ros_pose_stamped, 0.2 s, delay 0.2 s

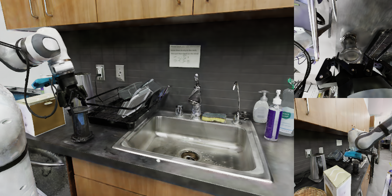R 330 141 127, 6 -31 -95, 96 27 -3, 88. Camera -128 -478 386, 82 51 -27, 52 -85 -2
pose: {position: {x: 0.3304, y: 0.1413, z: 0.1266}, orientation: {x: 0.595, y: 0.788, z: -0.105, w: 0.118}}
gripper: {position: 0.0882}

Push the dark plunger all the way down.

pose: {position: {x: 0.3307, y: 0.1411, z: 0.1273}, orientation: {x: 0.595, y: 0.788, z: -0.104, w: 0.120}}
